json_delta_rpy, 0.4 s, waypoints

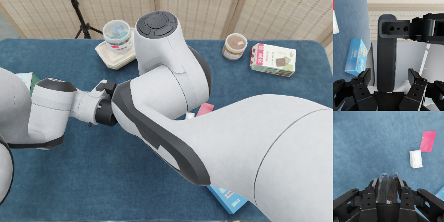R 500 33 187, 0 0 -100, -21 -98 0, 33. L 428 52 183, -21 -98 2, 3 2 100, 66. Camera 227 -2 827, 36 2 -93, 8 -100 1

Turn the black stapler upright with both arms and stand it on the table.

{"right": {"grip": 0.00}, "left": {"position": {"x": -0.2, "y": -3.7, "z": -5.2}, "rotation": {"roll": 0.7, "pitch": -1.4, "yaw": 0.5}, "grip": 0.09}}
